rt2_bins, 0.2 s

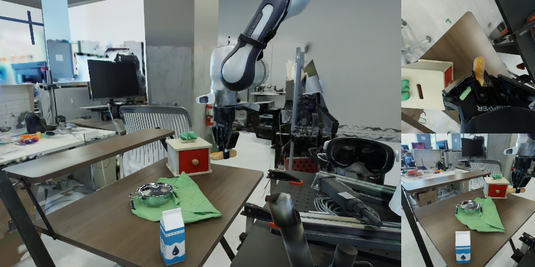R 519 -91 103, -1 -2 -100, -83 55 0, 29. Camera 165 683 356, 49 -85 -21, -87 -50 0

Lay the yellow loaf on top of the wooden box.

0 149 123 138 127 128 123 255
